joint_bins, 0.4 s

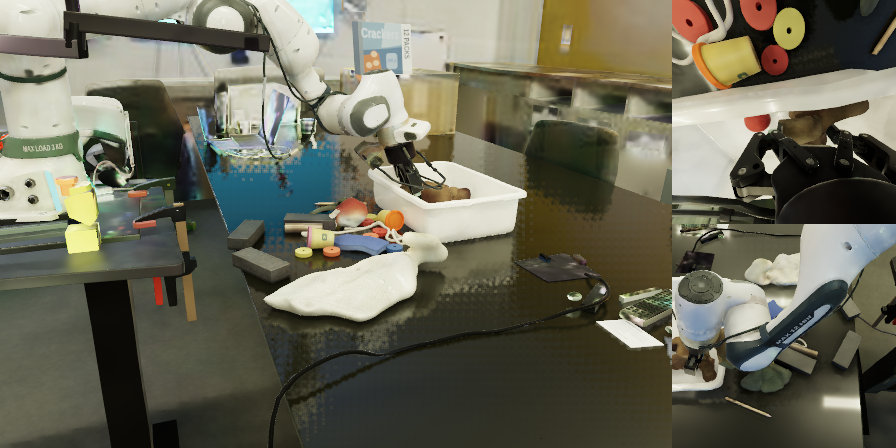R joints 5 75 6 -59 -14 153 23, 824 129 45, 33 3 -94, 9 99 7, 76. Camera 195 -1127 463, 30 90 -33, 95 -31 0

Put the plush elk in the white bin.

128 128 128 128 127 128 129 105
